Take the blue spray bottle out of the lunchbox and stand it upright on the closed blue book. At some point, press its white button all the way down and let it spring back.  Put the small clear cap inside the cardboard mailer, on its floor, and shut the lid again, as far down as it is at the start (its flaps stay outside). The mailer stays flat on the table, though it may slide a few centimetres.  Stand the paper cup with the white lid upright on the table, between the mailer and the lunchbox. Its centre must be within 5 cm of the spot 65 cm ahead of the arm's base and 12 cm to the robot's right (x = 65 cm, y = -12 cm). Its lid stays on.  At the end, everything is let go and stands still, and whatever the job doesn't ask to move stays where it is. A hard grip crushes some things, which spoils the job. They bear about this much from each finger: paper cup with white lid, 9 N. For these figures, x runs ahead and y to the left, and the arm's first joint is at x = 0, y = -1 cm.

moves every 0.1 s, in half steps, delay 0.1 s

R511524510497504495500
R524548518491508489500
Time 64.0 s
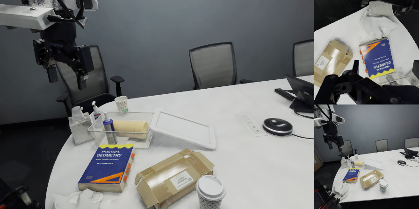C526 R441542363485599501409486539087e366453281

R543588534484514479500
R557618544477518472500
R565640549472522468500
R571650552471524466500
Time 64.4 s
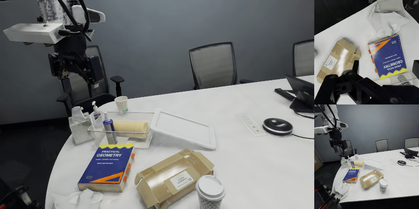C526 R448555369496600494411499547087e372451290

R576650551471524466500
R578650552471524466500
R582646554471524466500
R585642559473526465500
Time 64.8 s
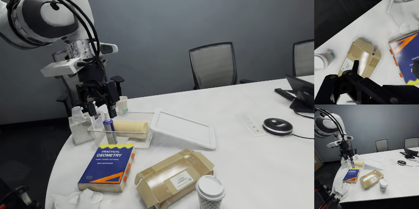C526 R456577375511597479419521555087e383452310

R589642564474526467500
R588644567476526466500
R587646570475524464500
R587648573475524464500
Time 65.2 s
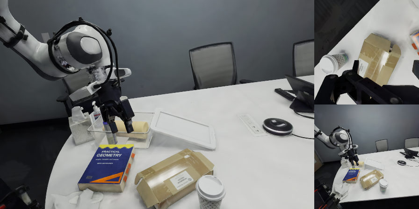C526 R467597382523590464432541560087e396462333

R589648572472524463500
R590646566471524462500
R592640562469524463500
R589634562471522462500
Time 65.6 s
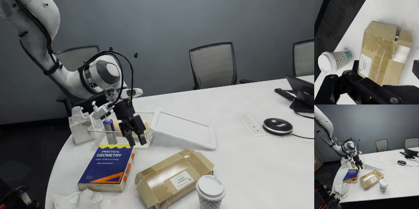C526 R476619391530581450447558562087e405481354

R582616554473520465500
R575600550475516468500
R559572541481514474500
R547552532485510481500
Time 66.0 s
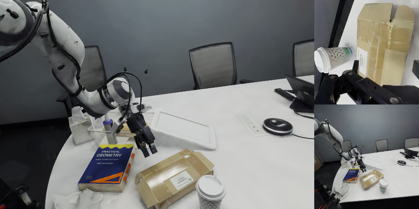C526 R485636397537570439460571558087e408504368

R531526523491508487500
R519508514495506492500
R510498508497506495500
R502492503498506497500
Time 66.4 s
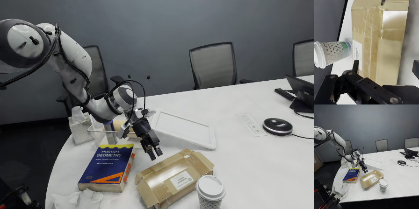C526 R489640400539567437464575556087e409514371

R499492498499506498500
R498494497497506499500
R498496497
hold
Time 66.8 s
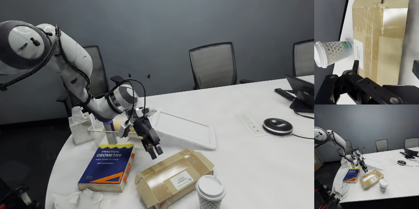C526 R489639400538566435466575557087e409515371

hold
hold
hold
hold
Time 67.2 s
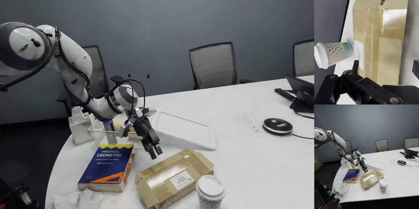C526 R489639400538565435467576556087e408517372

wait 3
R503524493
R507548488
R511558481
R518562479
R524548478
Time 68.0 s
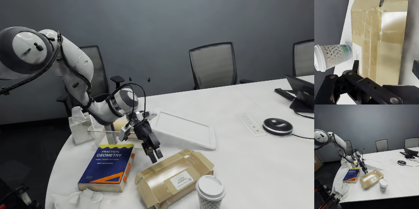C526 R489644397538564433467577554087e409519372

R526532478506498498500
R528518477507498500500
R527512476507498500500
R521500477507498500500
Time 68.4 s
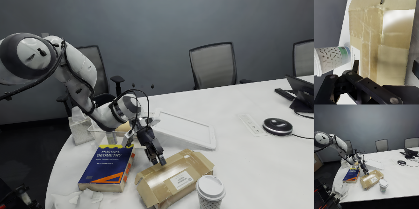C526 R492647393538564433467577555087e410522372

R514492481506496501500
R506476487506496501500
R500462493506496501500
R500442493506496501500
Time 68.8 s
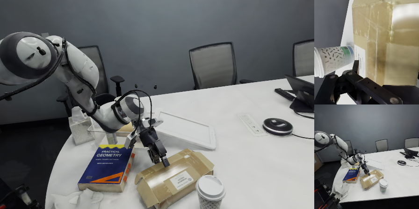C526 R495646391538564433469577555087e411520371

R499428491504494502500
R499418484504494502500
R497414481502494503500
R499414472503494505500
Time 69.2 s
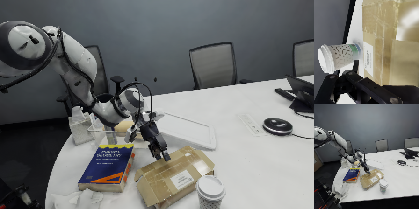C526 R496637391537565433469576557087e411514370

R501416468505492504500
R506420461509492506500
R509426459513492509500
R511434455520492513500
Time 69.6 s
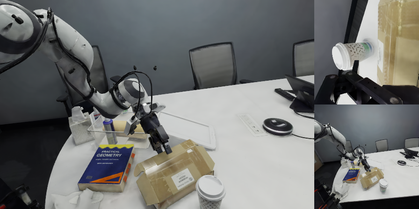C526 R499626388536566434469575558087e411504366

R514442451525492517500
R518448446531492518500
R516452443532492520500
R511460443535494521500
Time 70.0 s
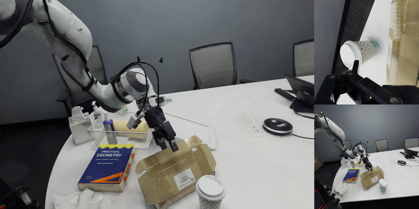C526 R505619381533575442464567565087e413493359

R508466445536494522500
R504472447536494522500
R505476449537494521500
R503480453536494520500
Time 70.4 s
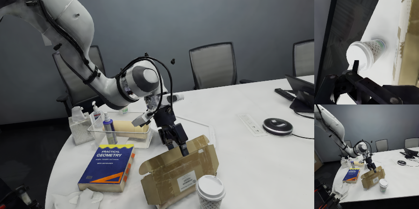C526 R510615372526585453458553574087e418485349

R504482457533494519500
R488474484526494514500
R474464512520494509500
R459458547514484510463
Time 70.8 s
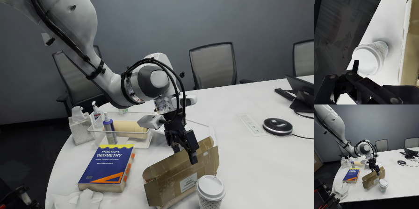C526 R513613365519591463455542579087e420481341

R447458569511474517463
R445468578508458528467
R450478575507448536477
R461484572504440540487
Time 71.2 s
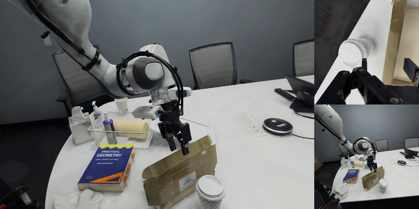C526 R507610377515594469438533572054e419479340

R471490570505436542500
R477494572505436542500
R481502574505436542500
R487506568505444537500
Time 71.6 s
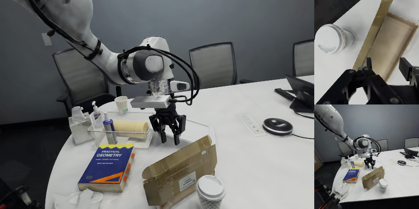C526 R501608387503596473414516548051e421481340

R491508560504450533500
R497508547503462524500
R502506537505472518500
R506504525505484511500
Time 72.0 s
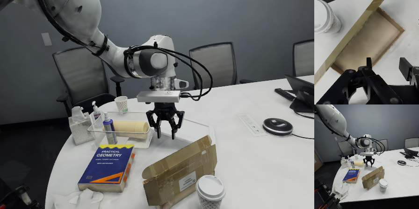C526 R499609395495596473404503529051e425485341

R507500515504490507500
R507498507502494503500
R506496506
R503496505
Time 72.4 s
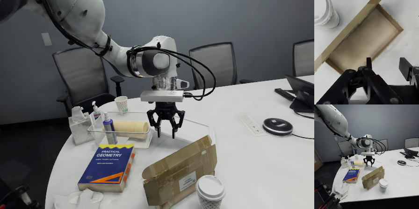C526 R499610396494596473403501526051e426487342

R503496505
R504498502
hold
hold
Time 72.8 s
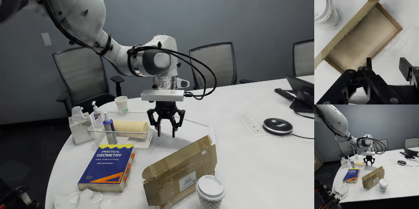C526 R499609397493596474403500525051e426488341

hold
hold
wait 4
R482502502498488497500
R461506506500476496500
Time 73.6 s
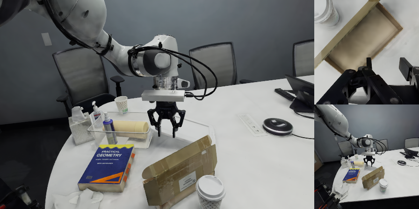C526 R499609397494596474403500524051e426487342

R425514512497456492500
R396518516498442489500
R375516513497432488500
R364508511497426488500
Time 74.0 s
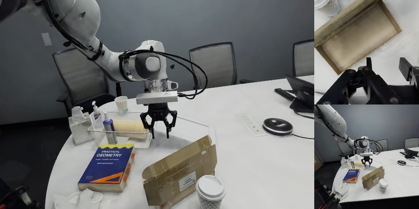C526 R489614401503596471400503498051e422485343

R363504505497424488500
R364502499499424487500
R366502498500426488500
R367504497498426489500
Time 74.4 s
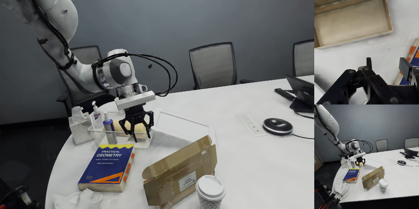C526 R471618406521594472409508460051e414479346

R371506502498426489500
R374506507499426491500
R378510514499426491500
R381512519499428491500
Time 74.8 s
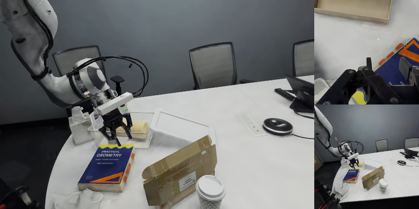C526 R452621410536591480433510427051e406475348

R387514524499430491500
R389518531499430491500
R393522537500430493500
R395528543500432493500
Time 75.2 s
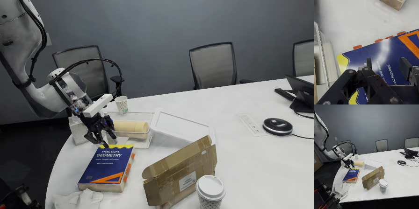C526 R436625417547588494468510406051e399475352

R399538550498432494500
R400546555498432494500
R403550560497432495500
R406552568497432495500
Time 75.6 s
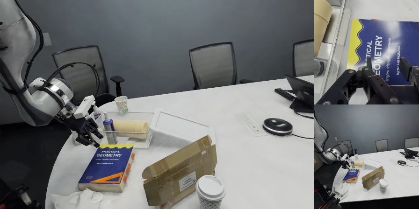C526 R421630426551585510506508401051e394478357

R406554572497430495500
R407554574495430496500
R408556571493430497500
R411554569491432496500
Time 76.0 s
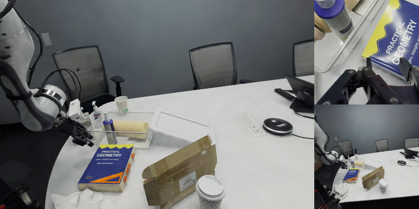C526 R407636438549583527542505409051e390484364

R422550560492438498500
R430544550492446498500
R446536534493458500500
R457528522494468502500
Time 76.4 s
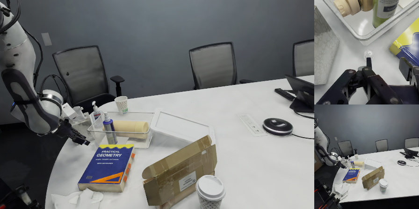C526 R397642447543582538566500425051e387490369

R470520509495480503500
R480514499496490505500
R486510493497494507500
R486506490497496507500
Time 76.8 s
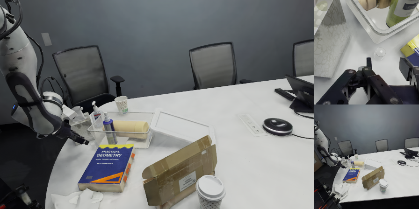C526 R395644450542581541571499430051e386492371

R488506489497496507500
R487506487495498508500
R492506488496498505500
R496504490
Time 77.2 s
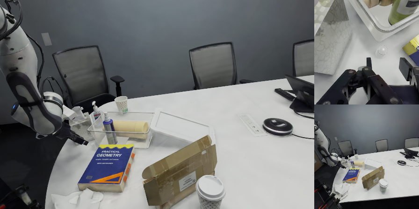C526 R394644449539583541572500431051e386492371

R498502494
R497500495
R498498497
hold
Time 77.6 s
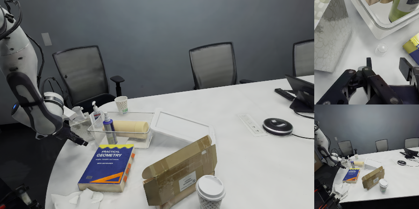C526 R393644449539583541573500431051e386492371

R502498496
R502498496
R502498496
R501498497
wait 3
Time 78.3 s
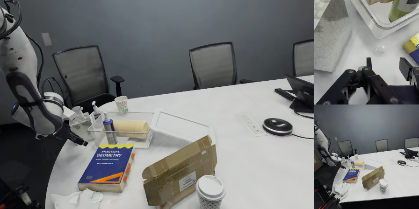C526 R394645448539583540572500431051e385492371

hold
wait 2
R514512510
R527528520
R537546531
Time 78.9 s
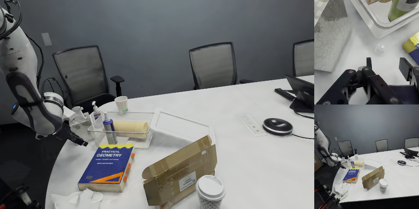C526 R395645448539583540572499431051e386494371

R540564541
R531570542
R523568540
R515558535
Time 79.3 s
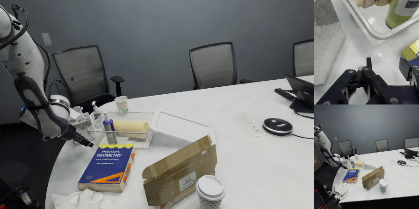C526 R400651451541583539571498430051e387498373

R511546531
R507534526
R504524521
R502518518
